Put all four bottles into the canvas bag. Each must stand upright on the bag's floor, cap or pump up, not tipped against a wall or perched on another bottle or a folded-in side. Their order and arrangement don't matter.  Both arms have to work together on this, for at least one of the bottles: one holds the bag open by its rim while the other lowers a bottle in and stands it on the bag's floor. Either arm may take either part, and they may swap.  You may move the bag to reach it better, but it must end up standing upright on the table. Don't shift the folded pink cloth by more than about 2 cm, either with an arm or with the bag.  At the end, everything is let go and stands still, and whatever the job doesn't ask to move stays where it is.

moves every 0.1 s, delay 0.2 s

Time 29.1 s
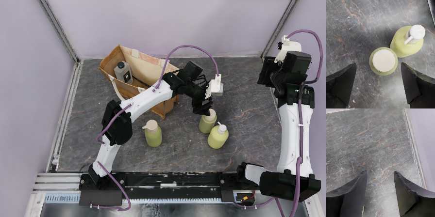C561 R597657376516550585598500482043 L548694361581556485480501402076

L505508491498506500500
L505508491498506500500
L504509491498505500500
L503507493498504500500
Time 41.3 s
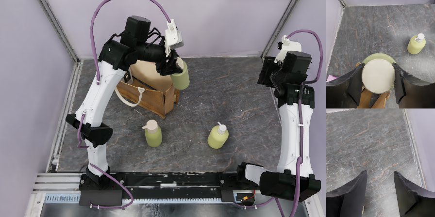C561 R597657376516550585598500482043 L510637374590539519514515402047

L468494510
L473505515499501499490
L481509513
L484519518498503501490
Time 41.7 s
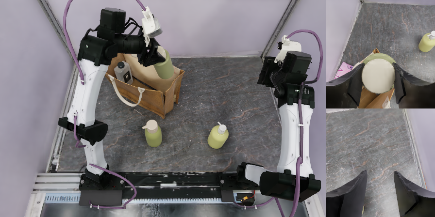C561 R597657376516550585598500482043 L494631381588536530525518405047

L488528521497505502490
L492527517496506502490
L494537517493507503490
L498544515492508504490
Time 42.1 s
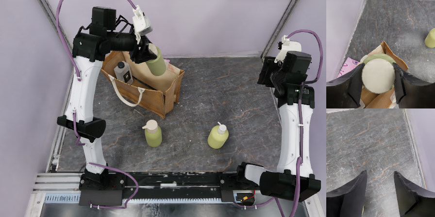C561 R597657376516550585598500482043 L488634386587537531526519405047

L501537507492509503490
L504540503491510503490
L506546501489511503490
L506546499489511503490
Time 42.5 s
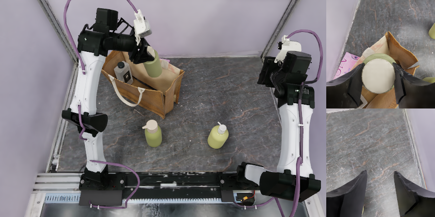C561 R597657376516550585598500482043 L486645393586544526521516404047

L508550497488512502490
L510555496487513503490
L511559495486513503490
L513560495486514502490
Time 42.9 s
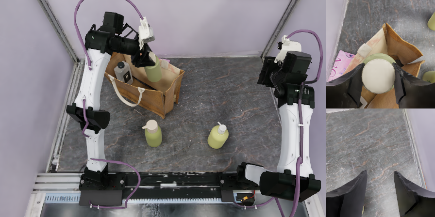C561 R597657376516550585598500482043 L487656394585549518513513402047

L515561492486514502490
L516558489486514501490
L518557486488513500490
L521556483489514499490
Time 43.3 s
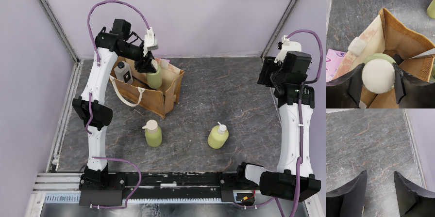C561 R597657376516550585598500482043 L488671398583555509505508400047

L522551481490513498490
L523544482493513497490
L523543483495512496490
L520539483494510496490
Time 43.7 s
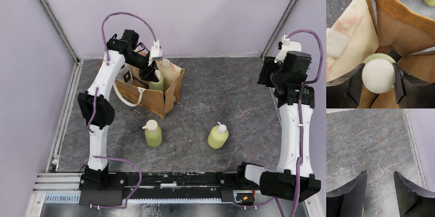C561 R597657376516550585598500482043 L491685397581558499497503400047

L519538481493509497490
L517531480493508496490
L516528480494507496490
L514525479493507497490
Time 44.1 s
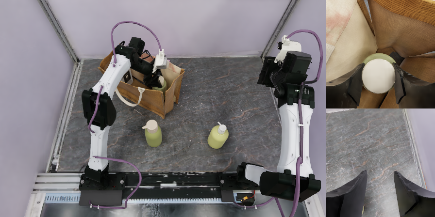C561 R597657376516550585598500482043 L495696396581559494489506401047

L511520479492505497490
L509514481493505496490
L507516481492504497490
L506516480491503497490
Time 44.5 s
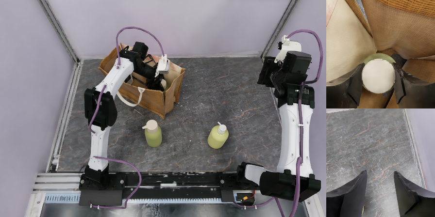C561 R597657376516550585598500482043 L497702396581559493486507401047

L506514480491503497490
L506514480491503497490
L506512479491503497490
L505510480491503497490
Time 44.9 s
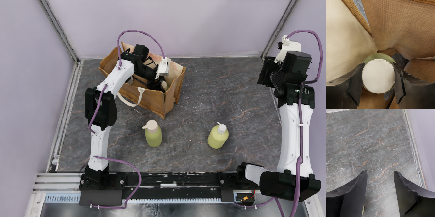C561 R597657376516550585598500482043 L497705396581559493486507401047

L505508479491503497490
L505505479491503497490
L505505479491503497490
L505505479490503497490
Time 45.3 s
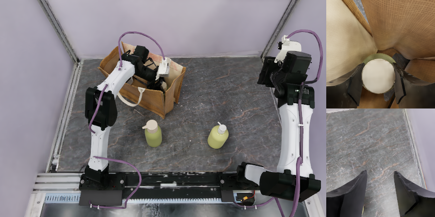C561 R597657376516550585598500482043 L497707397581559493486507401047

L505505479491503497490
L505503480491503497490
L504503482492502498490
L502503484493502500490
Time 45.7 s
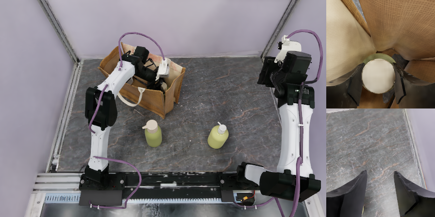C561 R597657376516550585598500482043 L498707395582556491485506401047

L500503487494501501490
L499503489495500502490
L498503492496500502490
L496503495497499503490
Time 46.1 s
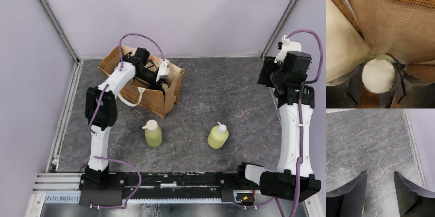C561 R597657376516550585598500482043 L500707393583554488483504402047

L496502498498499503490
L496502500498499502490
L496502500
L496502501
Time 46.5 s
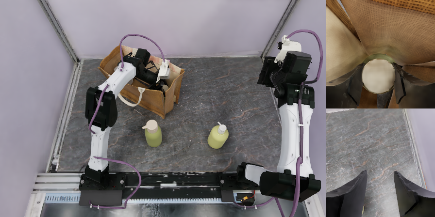C561 R597657376516550585598500482043 L500707392583554486482502402047

L497502502
L497501502
L497501503
L497501503
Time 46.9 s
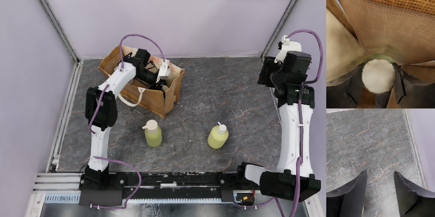C561 R597657376516550585598500482043 L500707391583554485482501402047

L498501504
L498501505
L499501506
L500501506
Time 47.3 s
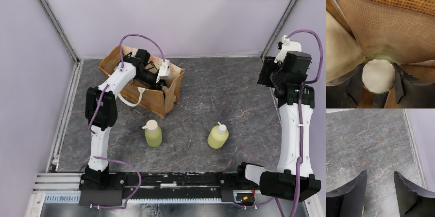C561 R597657376516550585598500482043 L499707390583554484482499402047

L501501505
L501501505
L501500505
L501501504502499500515
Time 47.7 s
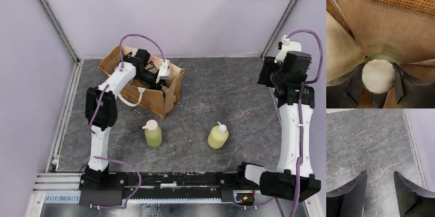C561 R597657376516550585598500482043 L499707390582555484482499402047

L501501503502500500515
L501501503502500500515
L501501503
L501501503
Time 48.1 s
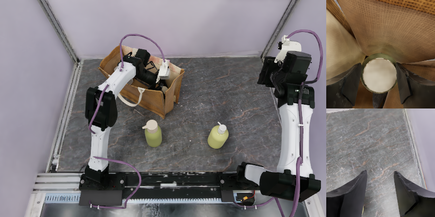C561 R597657376516550585598500482043 L499707390582555485483499402059

L501501502
L500501502
hold
hold
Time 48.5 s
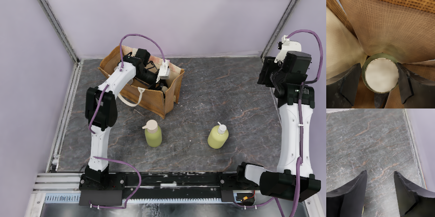C561 R597657376516550585598500482043 L499707391582555486483501402061

hold
hold
R494504495500498500514 L499490500499500499500
R488507491499495500514 L498479500
R481513484499492500511 L496465501498499498500
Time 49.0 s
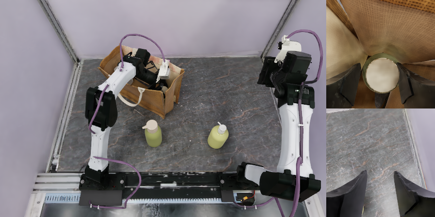C561 R597657376516550585598500482047 L499707391582555486483501402061

R475518478498489499500 L495459500496498498500
R471522477497487499500 L493460499495497497500
R469522477497485499500 L489463500493495497500
R469526476496485499500 L486466499490493497500
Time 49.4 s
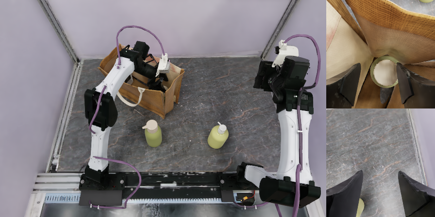C561 R592659371510550586599500489057 L499693394584554490484508402061

R467530474495484499500 L487464499489492497500
R474526479495487499500 L491474497489493497500
R474526478495487499500 L487475495488491497500
R473528476495486499500 L483476493488488498500
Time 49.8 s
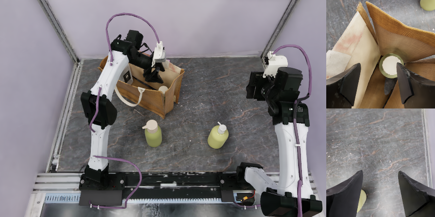C561 R583664364498550586600499503057 L495680397585552498491509401061

R469534473494484499500 L478469496489485498500
R467535469494482499500 L473463496492482499500
R468535469495482499500 L470457494496480499500
R470536471494482499500 L471457491498481500500
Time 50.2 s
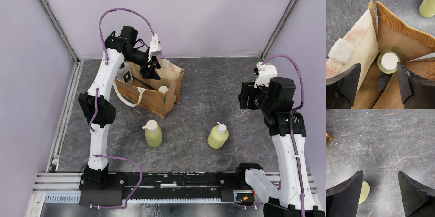C561 R576669358487551585599498516057 L491677398585552502503498400061

R471540472494483499500 L471462491499480501500
R472542473493483499500 L471469495500479501500
R474542474494484499500 L472482497498479502500
R477544477494485499500 L471486498498479502500
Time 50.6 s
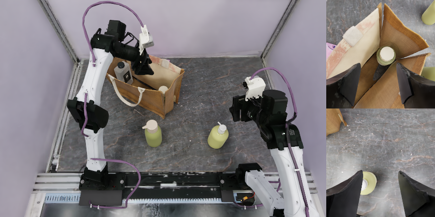C561 R567677349473553580595498533057 L483665395584553516521497402061

R479547479494486499500 L471485499500478501500
R481547482495487499500 L472485498501479501500
R487533490497491499500 L468484495501476501500
R492518497499495500500 L465482495503474501500
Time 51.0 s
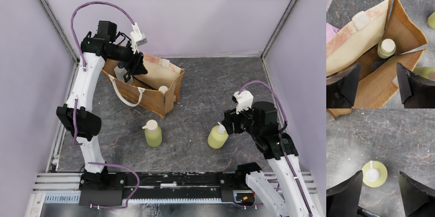C561 R561690342463558572589500546057 L475664393578556529539494408061

R496506502 L462485493502471501500
R496505502 L461486492503469501500
R497507501 L461487493504468500500
R497507500 L461489493504468500500
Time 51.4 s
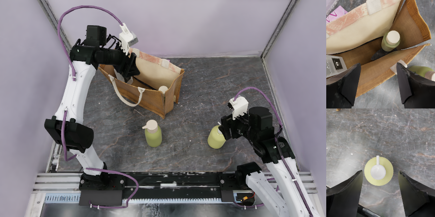C561 R560692341461558572588500548057 L465660389567558547560495420061

R497507500 L460491494504468500500
R498505500 L459493494505468500500
R499503500 L459495494505467499500
L459496492505467499500
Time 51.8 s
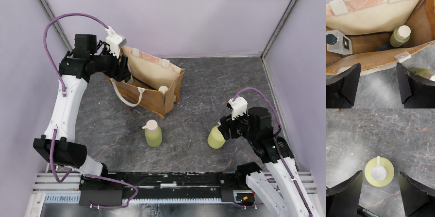C561 R559694341460558571587500549057 L455658384551557564579498439061

L461495494506468499500
L464495495506471499500
L468497497506475499500
L476498501505482499500
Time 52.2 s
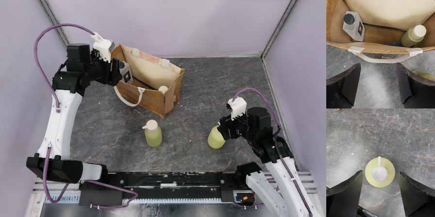C561 R559694341459558571587500550057 L446658379532556576592499462061

L480498502505484500500
L483498502505486500500
L483499501504487500500
L485498499505488499500
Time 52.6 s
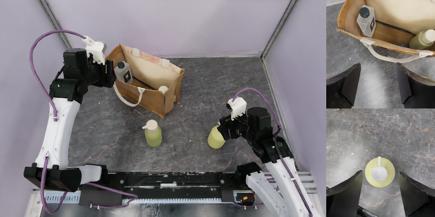C561 R559694341459558571587500550057 L441658378521555581597500474061

L486496499505489499500
L486497499505489499500
L486497500505489500500
L488498501504491500500
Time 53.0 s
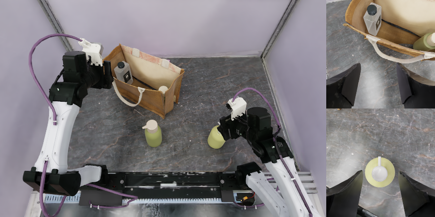C561 R559694341459558571587500550057 L438658376514554583599500483061

L491498502504493500500
L493498503503495499500
L495498503503496499500
L495498503503496499500
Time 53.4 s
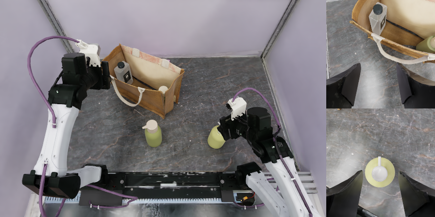C561 R559694341459558571587500550057 L436658376510553584599500487061

L495498503503497500500
L496498503503497500500
L497498503503498500500
L498498502
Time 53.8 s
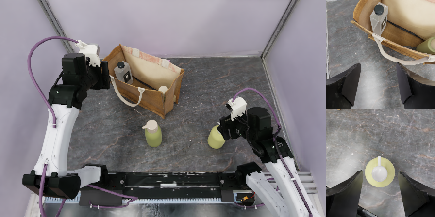C561 R559694341459558571587500550057 L435658376509553584599500489061

hold
hold
hold
hold
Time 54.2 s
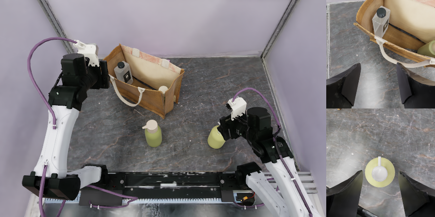C561 R559694341459558571587500550057 L435657377508550586600500491061

hold
R498510503
R496518505
R496520506
R496516507
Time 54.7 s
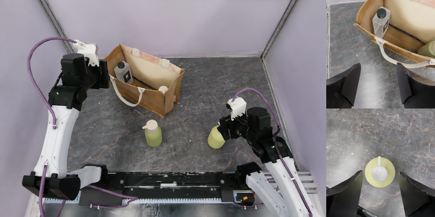C561 R559695341459559570587501550057 L435657377508550586600500491061

R497509508504501501500
R498507509504501501500
R498506507503501501500
R498503507504501501500
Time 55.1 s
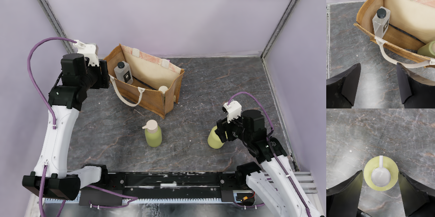C561 R558704341459561568586501551057 L435657377508550586600500491061

R498503506504501501500
R499504505503501501500
R499503505503501501500
R499501505503501501500
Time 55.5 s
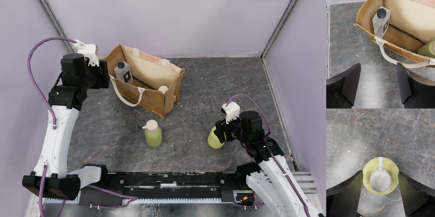C561 R557706342459561568586501551057 L435657377508550586600500491061

R499499504503501501500
R499497504503501501500
R500496503503501501500
R500496503503501501500
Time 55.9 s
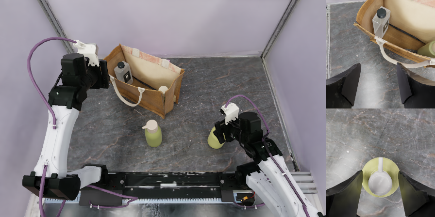C561 R557708342458560568586501552057 L435657377508550586600500491061

R500496503503501501500
R500497503
R500496503
R500497502
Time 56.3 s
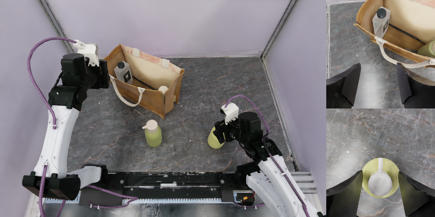C561 R557708343458560568586501552057 L435657377508550586600500491061

R500498501
hold
hold
hold
